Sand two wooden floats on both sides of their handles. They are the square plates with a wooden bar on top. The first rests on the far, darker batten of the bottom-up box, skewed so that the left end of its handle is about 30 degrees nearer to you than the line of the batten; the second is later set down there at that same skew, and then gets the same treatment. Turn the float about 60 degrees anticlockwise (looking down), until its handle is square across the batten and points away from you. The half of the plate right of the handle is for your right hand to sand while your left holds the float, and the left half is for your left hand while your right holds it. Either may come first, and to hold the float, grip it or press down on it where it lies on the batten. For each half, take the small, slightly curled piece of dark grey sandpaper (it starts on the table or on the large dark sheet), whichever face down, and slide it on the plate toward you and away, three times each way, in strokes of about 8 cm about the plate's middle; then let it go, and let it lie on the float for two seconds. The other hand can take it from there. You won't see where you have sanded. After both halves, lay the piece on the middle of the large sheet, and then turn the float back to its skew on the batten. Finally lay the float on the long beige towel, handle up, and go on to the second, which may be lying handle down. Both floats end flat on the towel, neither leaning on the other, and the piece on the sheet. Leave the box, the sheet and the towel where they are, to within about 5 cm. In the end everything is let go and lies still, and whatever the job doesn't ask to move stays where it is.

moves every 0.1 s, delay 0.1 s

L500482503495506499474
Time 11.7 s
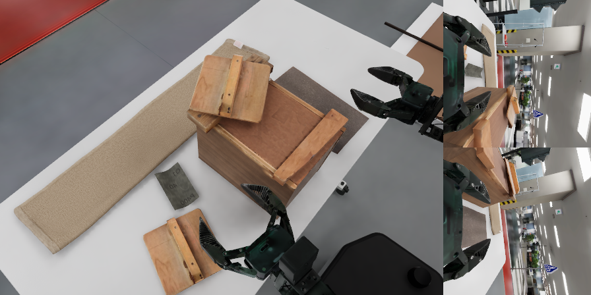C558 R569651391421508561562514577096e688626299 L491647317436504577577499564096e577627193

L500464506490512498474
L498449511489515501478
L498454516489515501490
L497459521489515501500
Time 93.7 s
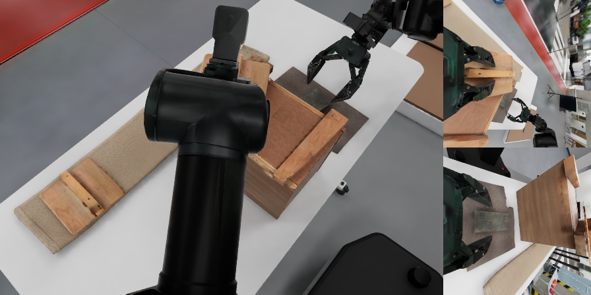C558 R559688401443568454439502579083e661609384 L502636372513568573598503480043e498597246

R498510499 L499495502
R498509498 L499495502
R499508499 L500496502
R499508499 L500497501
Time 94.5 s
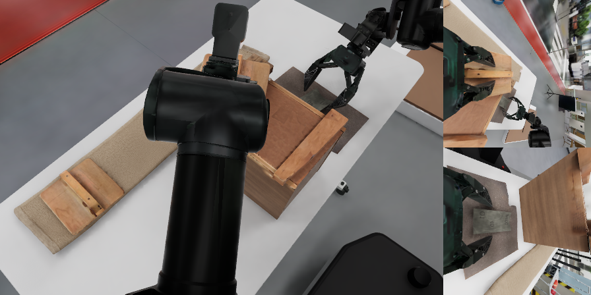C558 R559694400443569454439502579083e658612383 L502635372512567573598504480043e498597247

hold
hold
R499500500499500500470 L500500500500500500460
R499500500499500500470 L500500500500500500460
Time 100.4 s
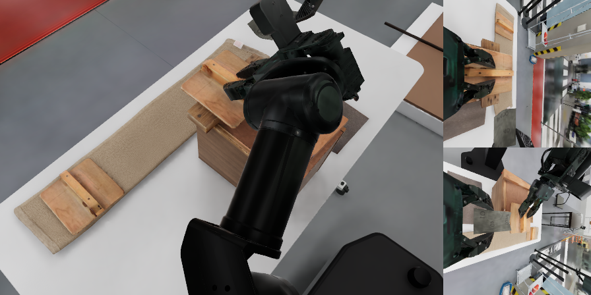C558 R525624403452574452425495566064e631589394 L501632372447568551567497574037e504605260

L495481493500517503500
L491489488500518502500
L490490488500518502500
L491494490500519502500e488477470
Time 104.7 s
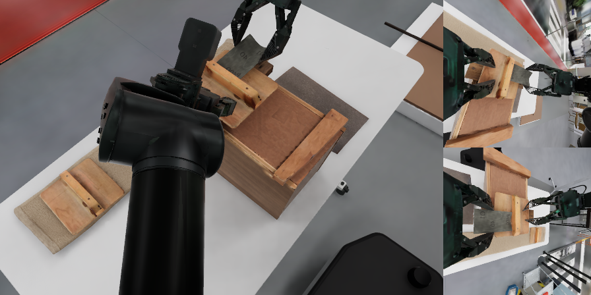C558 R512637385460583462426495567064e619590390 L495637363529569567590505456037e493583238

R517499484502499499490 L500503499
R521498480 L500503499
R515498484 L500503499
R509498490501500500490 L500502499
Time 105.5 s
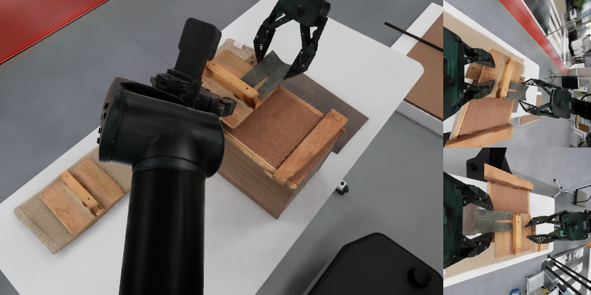C558 R520638378463586465425495566064e625591392 L495637363529569567590505456037e493583238

R474495525 L500503499
R480494519 L500503499
R481495519501502500490 L500502499
R475494523502501499490 L500502499
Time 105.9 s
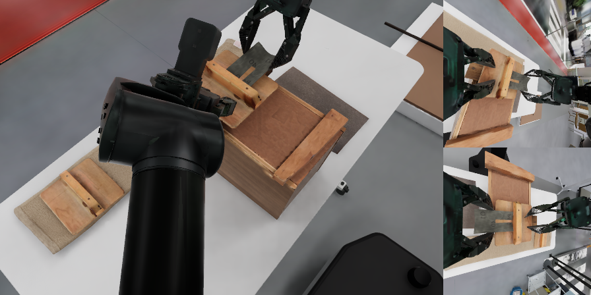C558 R513638385464587466426495567064e617588390 L495637363529569567590505456037e493583238

R481494518 L500503499
R488495513 L500503499
R489495511502500500490 L500502499
R496496504504500498490 L500503499
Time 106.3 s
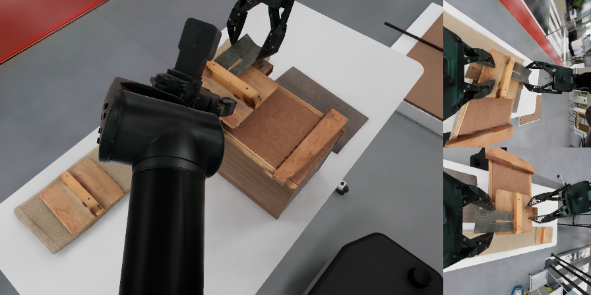C558 R507637391466588468426495567064e611585389 L495637363529569567590505456037e493583238

R505497496505501497490 L500503499
R516498485504500497490 L500502499
R523499478504500498490 L500502499
R516498485 L500503499
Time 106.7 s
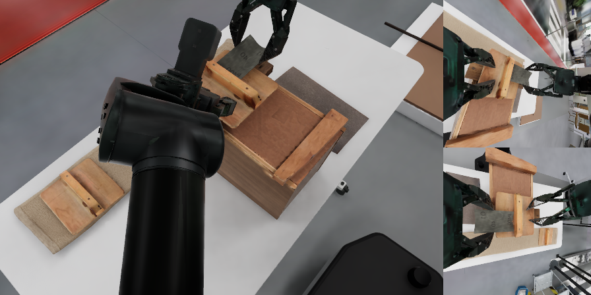C558 R513638386470592474426495568064e613584389 L495637363529569567590505456037e493583238

R516498484502499499490 L500503499
R521499481 L500502499
R515498484 L500502499
R509498489501499500490 L500503499
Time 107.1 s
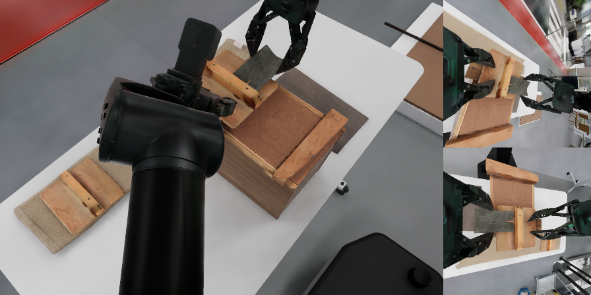C558 R520639379472593475426495567064e618586391 L495637363529569567590505456037e493583238

R507497492502500499490 L500503499
R500496499503500499490 L500502499
R492496507503500499490 L500502499
R481495518 L500503499
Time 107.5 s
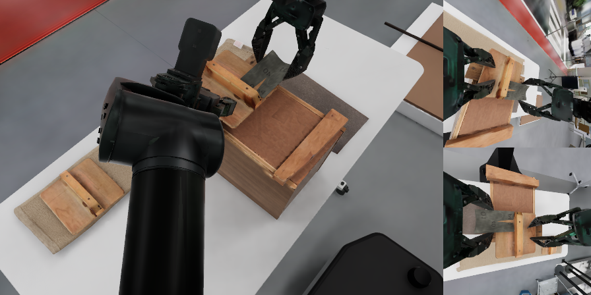C558 R521639378474594477426495567064e617585391 L495637363529569567590505456037e493583238

R474494525502500499490 L500503499
R481495519 L500502499
R480494519502501500490e481496492 L500502499
R475494523 L500503499
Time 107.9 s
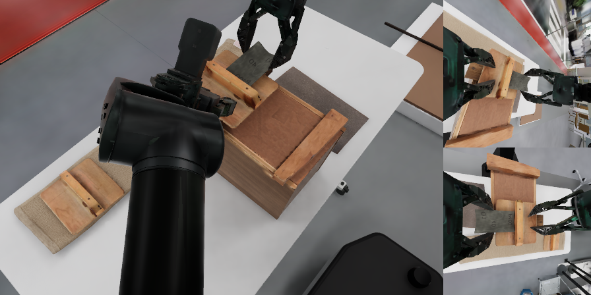C558 R514638386476595479425496566064e610582389 L495637363529569567590505456037e493583238

R480494517 L500503499
R488495513502502500490 L500502499
R489495510 L500502499
R496495502503500498490 L500503499
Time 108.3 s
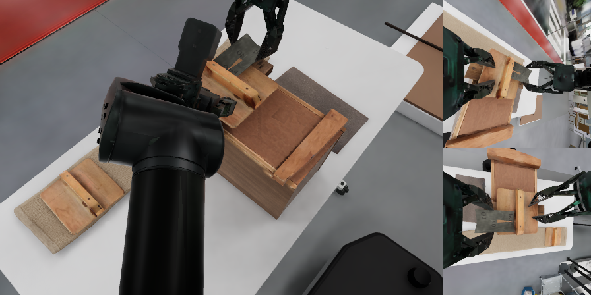C558 R507638391476595481426495567064e605581386 L495637363529569567590505456037e493583238

R506496497505500496490 L500503499
R515497485505500497490 L500502499
R522499477504500498490 L500502499
R516499485 L500503499
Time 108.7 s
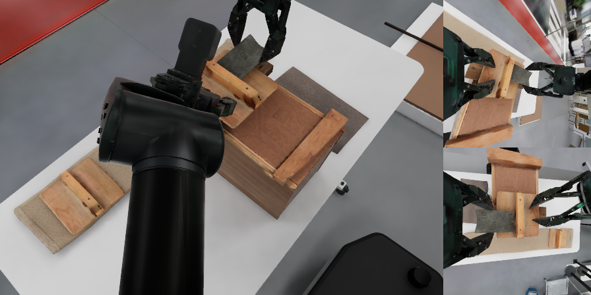C558 R513638387481597487427495568064e606580387 L495637363529569567590505456037e493583238

R516499483502499499490 L500503499
R522498480 L500502499
R515498483 L500502499
R509498491501499499490e505493504 L500503499
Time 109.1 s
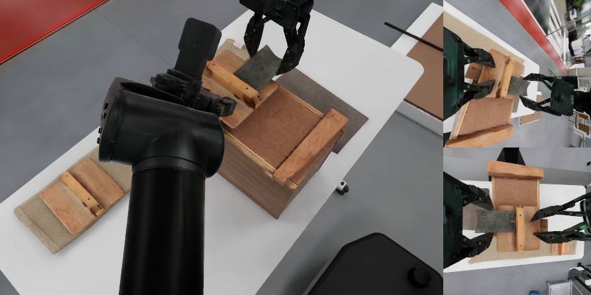C558 R521639380483598488426495567064e610580389 L495637363529569567590505456037e493583238

R508497493502500499490e502491503 L500503499
R499496502503500499490 L500502499
R488496510503500499490 L500502499
R478495520503500499490 L500503499
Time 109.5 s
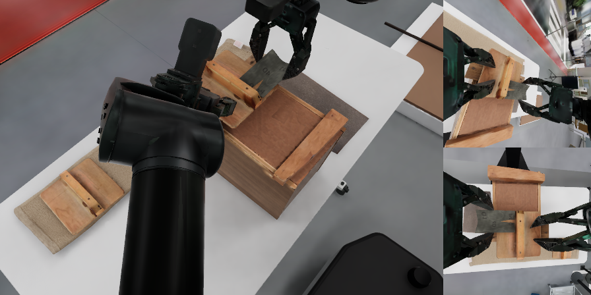C558 R521639380485598490426496567064e609578389 L495637363529569567590505456037e493583238

R473494525 L500503499
R472494527502501500490 L500502499
R483494517 L500502499
R485494514502501500490 L500503499
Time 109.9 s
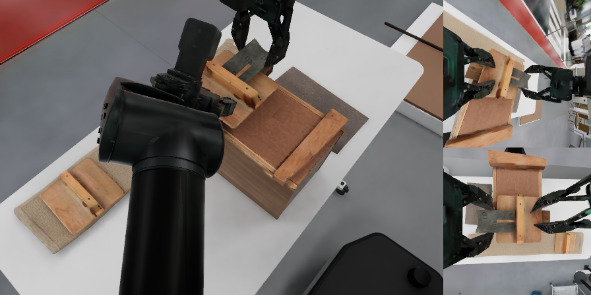C558 R512638388487599492426495567064e601576384 L495637363529569567590505456037e493583238

R484495515 L500503499
R484495514501500500490 L500502499
R495496504501501499490e493491496 L500502499
R502496496e501492502 L500503499
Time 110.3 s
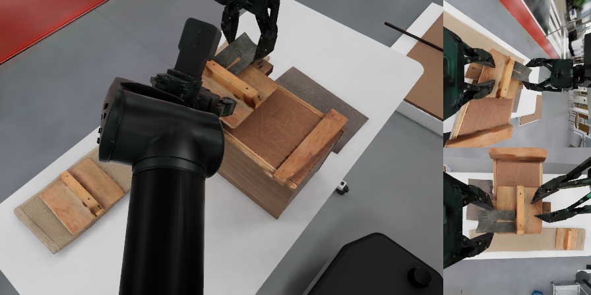C558 R508638392488599493426496567064e598574382 L495637363529569567590505456037e493583238

R504497493 L500503499
R503497495 L500502499
R503497495501499501490 L500502499
R503497494 L500503499
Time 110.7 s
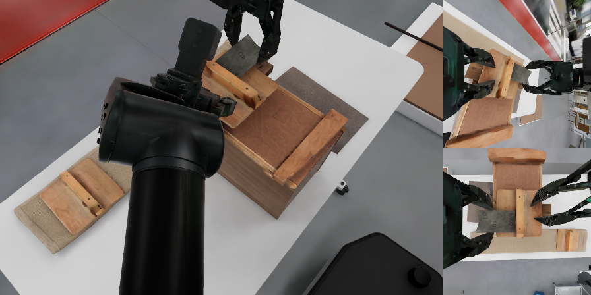C558 R510638389489599494426495567064e599573383 L495637363529569567590505456037e493583238

R503498494 L500503499
R502498495501500500490 L500502499
R500497498 L500502499
R499497499 L500503499
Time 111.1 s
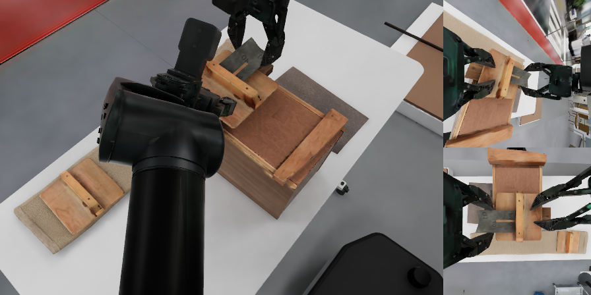C558 R512639388489599495426495567064e600573383 L495637363529569567590505456037e493583238

R499497499 L500503499
R498497499 L500502499
R498497500 L500502499
R498497500 L500503499
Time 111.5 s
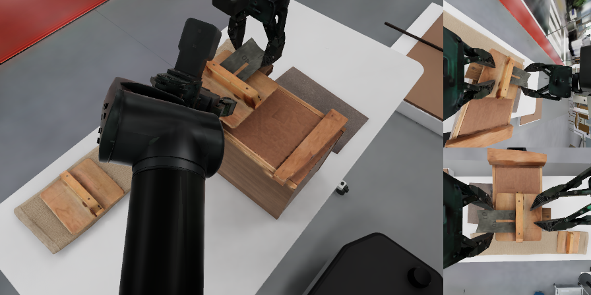C558 R512639387489599495426495567064e600573383 L495637363529569567590505456037e493583238

R499497500 L500503499
R499497500 L500502499
R499498500 L500502499
L500503499
L500503499
L500502499
L500502499
R500499500500500500521 L500503499499500499540
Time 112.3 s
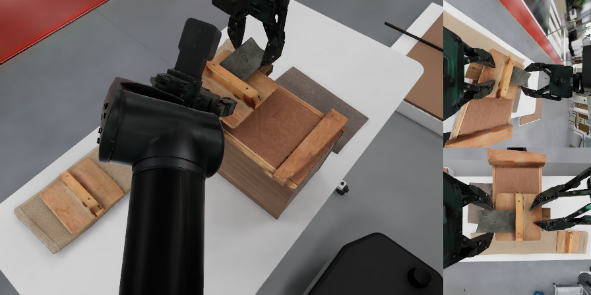C558 R512638387489599495426495567064e600573383 L495637363529569567590505456037e493583238

R500499500500500500521 L500503499499500499540
R500498500500500500518 L500489499500501500538
R500498500500500500509 L500473501501501500520
R506482505 L502464506502501500509
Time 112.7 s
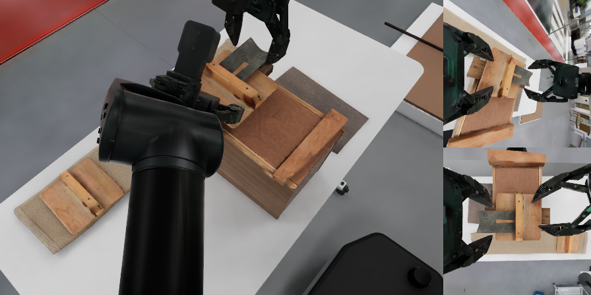C558 R512637387489599495426495567084e601572384 L495636362530570565590503456081e493582240

R512466511499500501500 L503464510502502501500
R510472512496500505500 L512476521501507501500
R506488507493500507500 L519486530502511501500
R506499503492500507500e522506512 L521494533501512501500
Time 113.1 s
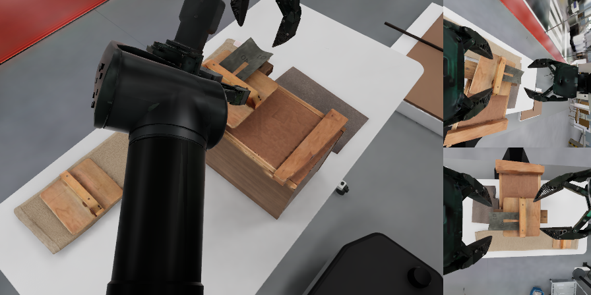C558 R515628391484598490426494567084e606569388 L500628369535570563585505448083e493579245

R504500501495500504500e514502508 L512496521500507500500
R504499503495499505500 L512494522501507501500
R504499502493498506500 L514495525501509501500
R506500506493500506500 L519495527501510500500
